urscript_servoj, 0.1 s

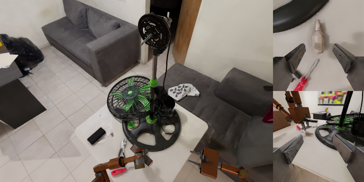R joints 125 -60 -70 -107 101 71 -59, 598 -273 177, 30 93 -21, 95 -30 1, 50. L joints 8 100 -44 -95 -28 120 -40, 591 34 68, 14 -11 -98, -61 -79 0, 46. Base. Head 0 60. Camera 297 36 1187, 63 7 -78, 9 -100 -2
servoj([2.1871, -1.0510, -1.2160, -1.8655, 1.7606, 1.2384, -1.0351]) # right
rq_move(102) # right
servoj([0.1329, 1.7449, -0.7748, -1.6516, -0.4862, 2.0914, -0.7046]) # left
rq_move(115) # left
set_base([0.000, 0.000, 0.0000])
set_head([0.0003, 1.0497])

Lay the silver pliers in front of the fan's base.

rq_move(101) # right
servoj([0.1287, 1.7390, -0.7698, -1.6516, -0.4939, 2.0882, -0.7095]) # left
rq_move(117) # left
set_base([0.000, 0.000, 0.0005])
set_head([0.0000, 1.0468])
